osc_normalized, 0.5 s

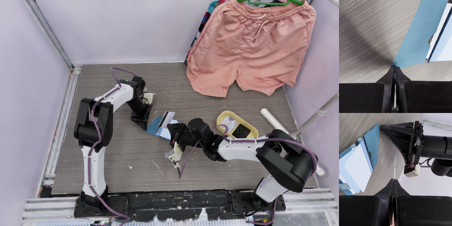R 291 31 105, 37 81 -45, 18 41 89, 0. L 340 143 18, -11 -30 -95, -35 -88 32, 0. Camera -94 29 904, 49 0 -87, -3 -100 -1

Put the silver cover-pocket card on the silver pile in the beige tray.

[-0.002, -0.002, 0.008, 0.006, 0.000, 0.000, 1.00, 0.001, 0.000, 0.000, 0.000, 0.000, 0.000, 1.00]
